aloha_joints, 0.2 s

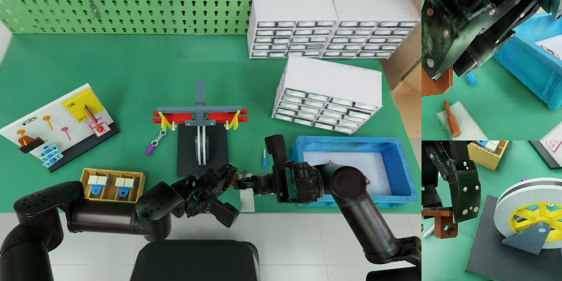R joints -18 -46 21 -112 -125 68 -43, 371 -105 193, 19 64 -74, 35 -75 -56, 29. L joints -55 37 -94 -126 -17 49 -21, 405 -74 160, 50 -61 -61, -56 31 -77, 70. Camera 138 -19 990, 43 1 -90, 2 -100 0
[-0.952, 0.638, -1.640, -2.206, -0.297, 0.848, -0.374, 0.66, -0.311, -0.804, 0.361, -1.959, -2.177, 1.193, -0.751, 0.28]

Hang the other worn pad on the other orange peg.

[-0.952, 0.638, -1.640, -2.206, -0.297, 0.848, -0.374, 0.28, -0.259, -0.865, 0.294, -2.002, -2.193, 1.184, -0.739, 0.29]
